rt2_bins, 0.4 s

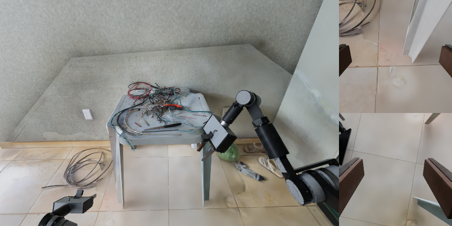R 633 -138 66, -10 46 -88, 98 21 0, 51. L 635 455 -257, 74 -1 -67, -1 -100 0, 74. Base. Camera 125 1 590, 85 0 -53, 0 -100 -1

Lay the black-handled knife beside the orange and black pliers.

0 128 128 128 128 128 128 86 128 128 128 128 128 128 0 142 133 128
